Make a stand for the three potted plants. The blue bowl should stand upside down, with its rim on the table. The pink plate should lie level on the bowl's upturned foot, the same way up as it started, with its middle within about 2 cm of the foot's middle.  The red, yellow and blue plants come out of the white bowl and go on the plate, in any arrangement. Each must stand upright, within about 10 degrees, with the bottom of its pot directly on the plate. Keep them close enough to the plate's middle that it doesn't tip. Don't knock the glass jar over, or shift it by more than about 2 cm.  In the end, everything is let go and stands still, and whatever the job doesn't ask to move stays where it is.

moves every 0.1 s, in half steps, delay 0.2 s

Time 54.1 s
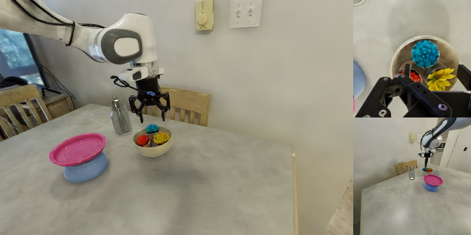C527 R472578396501600501600499503076e393479312

R499492502496506499500
R500494500496506499500
hold
hold
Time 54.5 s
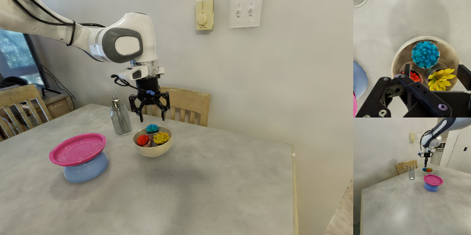C527 R472577397501600499600499502076e393480312

hold
hold
hold
hold
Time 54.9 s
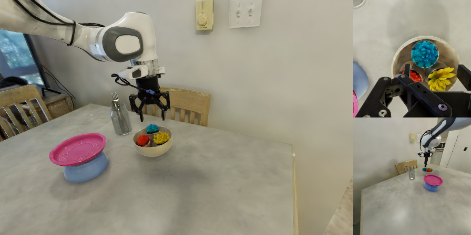C527 R472577397501600498600499500076e393480312

hold
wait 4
R496500500500494496505
R491500501499488491505
R484506503498480482508
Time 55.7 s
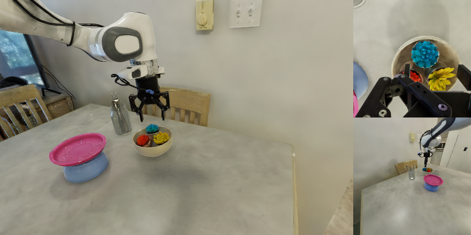C527 R472577397501600498600499500077e392481313

R480510501498472476500
R481526495497474480500
R485536488497480486500
R494524483498486493500
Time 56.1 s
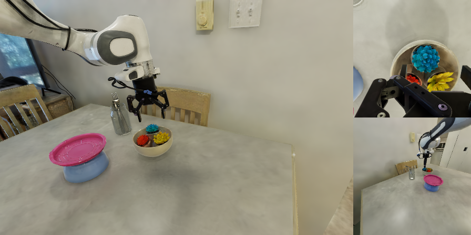C527 R471579399509600498599491507085e389480314

R504512482500490496500
R507500486501492496500
R506494489501492496500
R503494492501492498500
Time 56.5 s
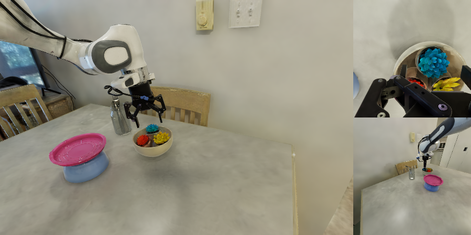C527 R469583398512599497599488511085e386480315

R501494492501492498500
R501514492501494498500
R500534494
R500552496
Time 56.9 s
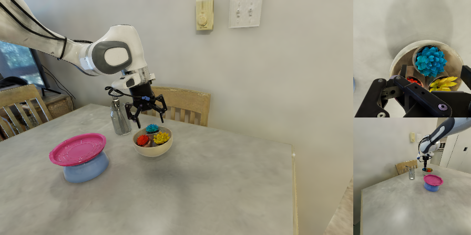C527 R470583398514599498598487513085e386480315

R502566501
R507566505
R511562506
R512550509
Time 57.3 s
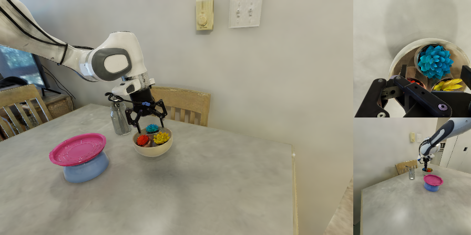C527 R470589396514599497598486514085e386481315

R510536512
R510522514503500503460
R506514517503500503460
R508512518503500503460
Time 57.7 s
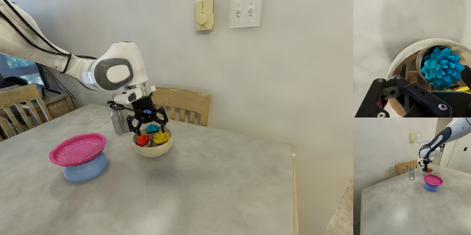C527 R471595395515599496598486515084e386483316

R510512514503500503460
R498490499503500503460
R486464486501500503460
R477424481503498503460
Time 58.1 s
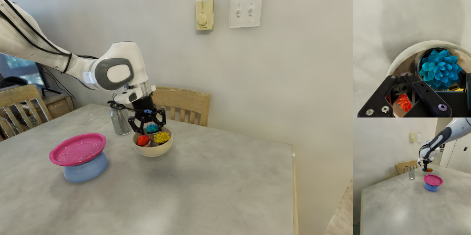C527 R471594396515599497598486515061e387483316

R468382477503496503460
R441374470504482508490
R414384462502468511490
R396420459503458516490
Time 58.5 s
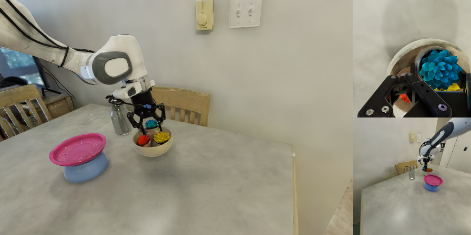C527 R470587396515599500597485517061e385479314

R389454459502452518490
R387476454502450518490
R388486450505450517490
R413488457504464512490
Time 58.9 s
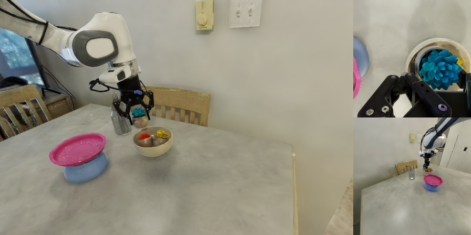C527 R459575394508600504593491536061e381466308

R412486455507464511490
R408482453507462511490
R423484461507468509490
R415482458507466511490
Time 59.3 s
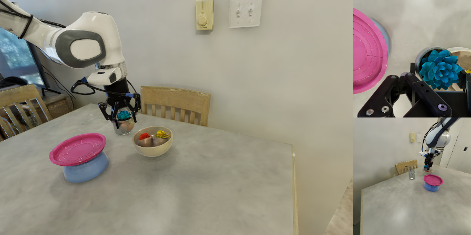C527 R447575390500600506583497555061e379459303

R410482456508462512490
R423482461507470511490
R416482461508468512490
R411482458510464514490
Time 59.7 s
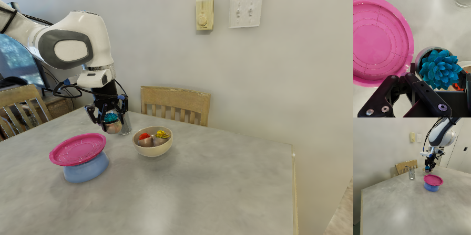C527 R436575386494600507571499570061e378453298

R426484464508470512490
R420484462508468512490
R415484458510464514490
R428484463508472512490
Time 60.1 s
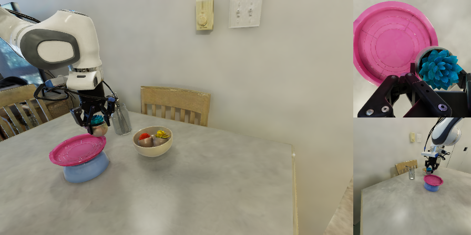C527 R426574382488599507558501582061e376448293

R425488461508470514490
R425490461508470514490
R430492465508472514490
R436496466506476513490
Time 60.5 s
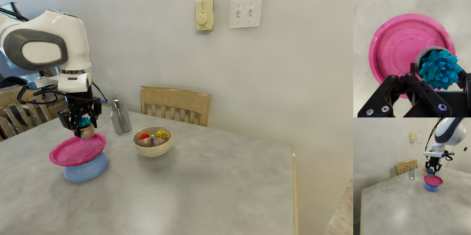C527 R415574378482598507542501591061e375445289

R445498469507478511490
R451498471505482510490
R458498474504486508490
R470500478504492508490
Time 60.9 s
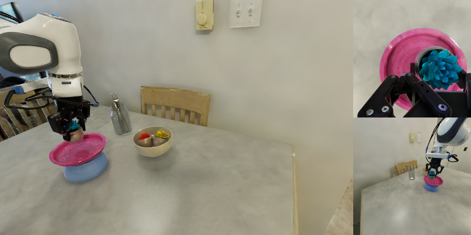C527 R407575376476597506528501596061e374444286

R479504482502496505490
R485506484502500505490
R488510487
R489512490503502503490
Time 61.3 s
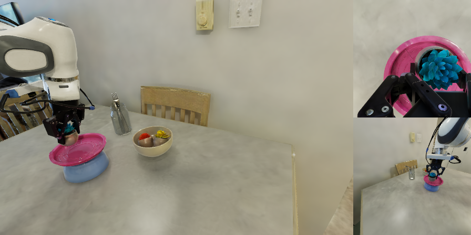C527 R403576374474596505522501597061e374443286

R492512493
R494510493
R498506495
R497504497
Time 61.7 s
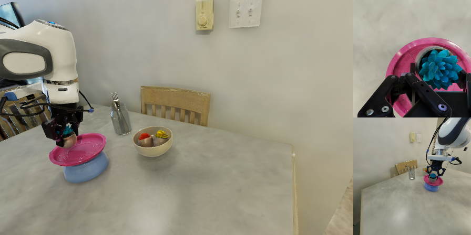C527 R402578373473596505521501598061e374443286

R499504497
R499504497
R500504496
R499502497
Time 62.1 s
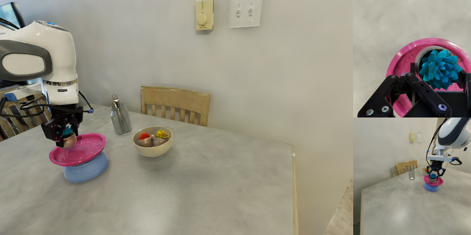C527 R402578373473596506522500598061e374443286

hold
hold
hold
hold
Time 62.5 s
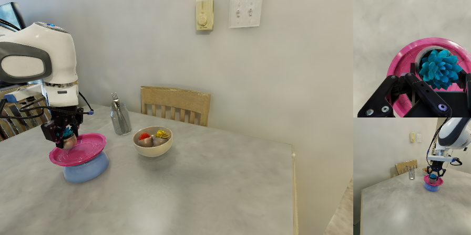C527 R402579372473596506523500597061e374443286

hold
R505506498499500497490
R511512498496500492490
R513522499495500492490
R513530499493498491490
R511530498493498491490
R509528499495498492490
R506518502494498493490
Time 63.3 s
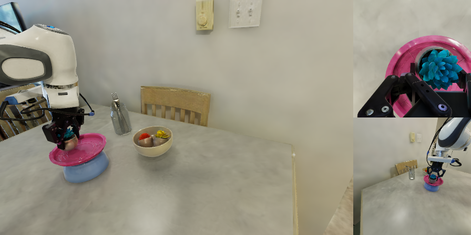C527 R403580372474596506523500597061e374444287

R506514502496498494490
R506514502496498494490
R506514502496498494490
R506514502496498494490
R506514502496498494490
R506512502496500494524
R506512502495500496524
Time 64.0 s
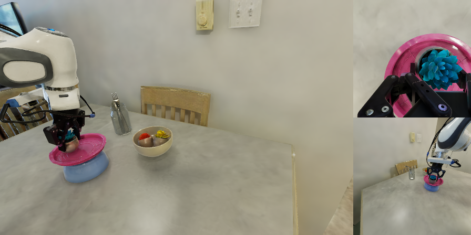C527 R403582372475597506522500597061e374444288

R506512502495502496524
R506510502495502496517
R504472484496502499507
R502434467
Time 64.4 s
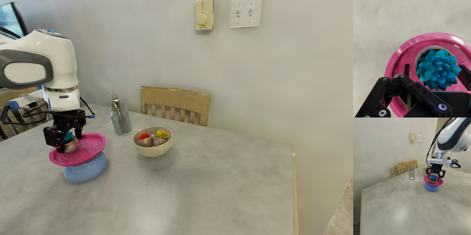C527 R403583372476597504522501598081e374445288

R527406472498500499500
R546386479498500499500
R564410494496498499500
R574440508494498500500
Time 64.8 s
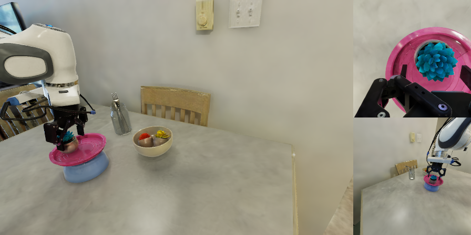C527 R407578371480598503522501598084e374444287

R580474519492496499500
R564494517492496499500
R568510523490494498500
R573514527490494498500
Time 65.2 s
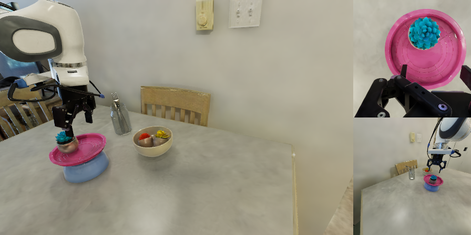C527 R418569373482598502522502598084e375443285

R584514531490492498500
R574510525492492499500
R578510527492492499500
R579510529492490499500
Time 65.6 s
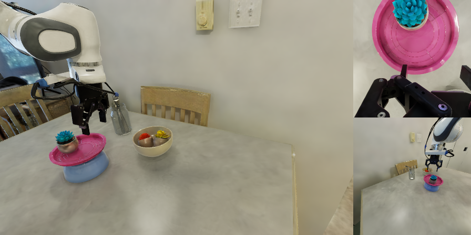C527 R428571377486599499521504598084e378448291

R586510534492490499500
R573508527492490499500
R578512527492490499500
R581514528492490499500
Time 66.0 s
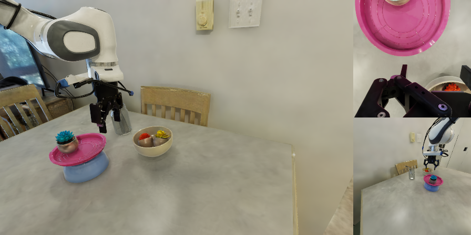C527 R439574381489599495520507598084e382455298

R583512529492490499500
R568508523494492500500
R561506518494492500500
R554502516493492502500
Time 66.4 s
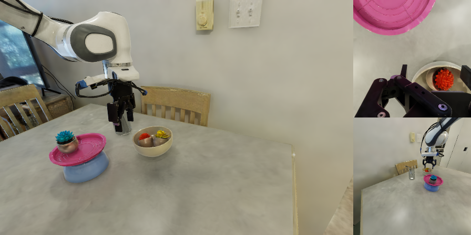C527 R450576386492599492518509598084e387463304

R548498514493492502500
R543496512495492502500
R538496508497492503500
R526494503497492503500
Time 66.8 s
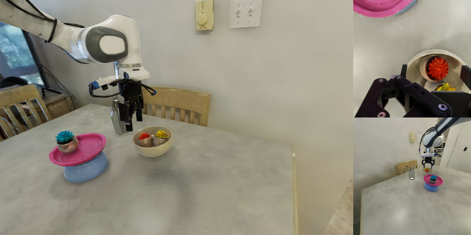C527 R457578388495599490517511598084e390470307

R523492500497492503500
R522492499497494503500
R522492499496494505500
R524492498496494505500
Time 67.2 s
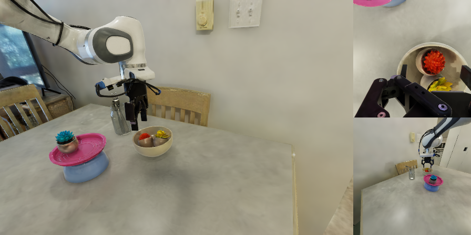C527 R461579390496599489516512598084e392474309

R524492498497494503500
R518492496499494504500
R512490496498494506500
R507490494498494506500
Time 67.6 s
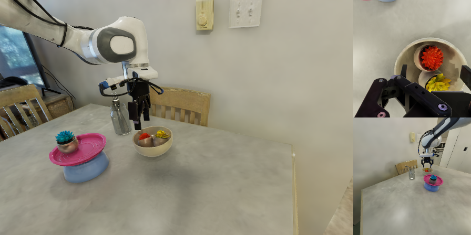C527 R463579391497599488516512598084e394476310

R505488493498494506500
R505488491498494506500
R505488491498494506500
R505490491499496504500
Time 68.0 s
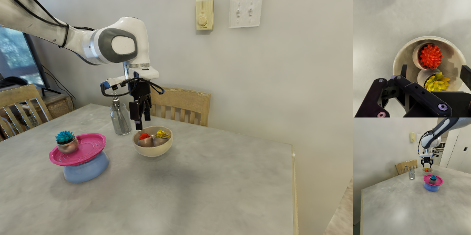C527 R464579391497599488516513598084e394477310

R504494495
hold
hold
R495502502
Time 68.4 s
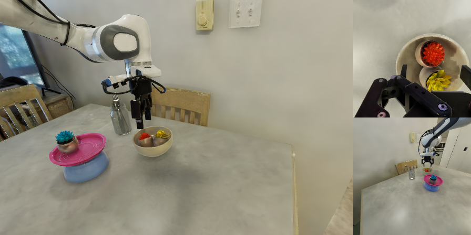C527 R465578390496599487514514598084e395477310

R495502502
R495502502
R497500503
R497500503
R497500503
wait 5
R501502503499506497500
R500504504498510495500
R502510507493518489500
R502516507491524484500
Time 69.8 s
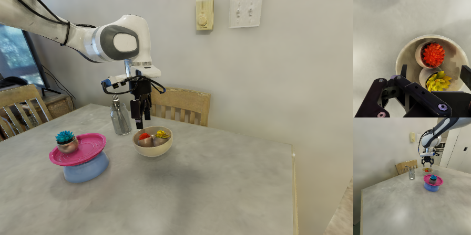C527 R464578390495599487514514598084e395477310

R506532502490520486500
R508544495492514488500
R514536492493508489500
R519522494495504490500
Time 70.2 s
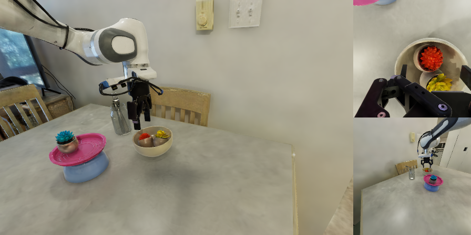C527 R463581391497599485523516596084e394479311

R518506496496502492500
R518498498498502493500
R515494499498502493500
R514496497498502493500
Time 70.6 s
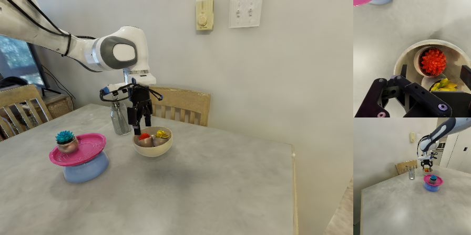C527 R463585391498598483525517595084e393481313

R511518493
R507540492
R504560489
R501570485
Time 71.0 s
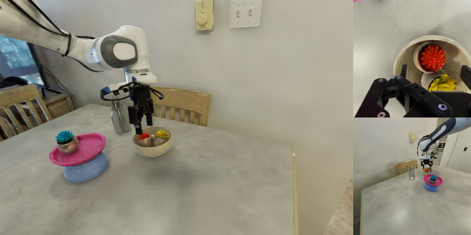C527 R464585391500598482526517595084e394482313

R499566485
R497556486
R493538489
R493524491
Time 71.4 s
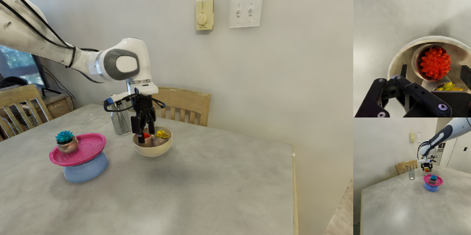C527 R466594389502598481526518595084e394486314

R491512495503500503460
R489506494503502503460
R489506494503502503460
R488506493502502505460
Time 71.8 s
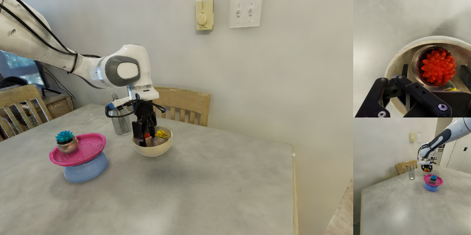C527 R466597389503598481526517595076e394487315

R477480481502502505460
R467454469502502505460
R461412468502498505460
R457374471504496508490
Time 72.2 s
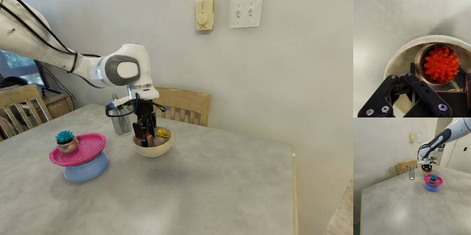C527 R466597389503598481526517595061e394486314

R435370474510482514490
R411384469514470525490
R395420467517460530490
R383452471519456535490
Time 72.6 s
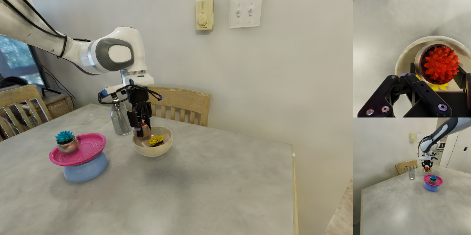C527 R463583389503599485523514596061e391477311

R376474471523454536490
R374484472525454535490
R402486472522466527490
R403482468522466527490
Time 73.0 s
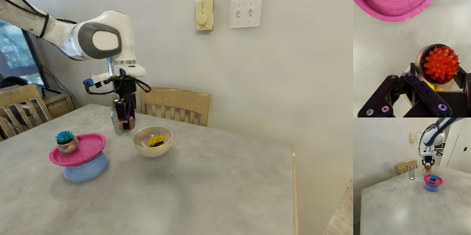C527 R450575388492599491502510600061e387465305

R397476468526462529490
R414478473523470525490
R410478471523470525490
R412482474523468524490
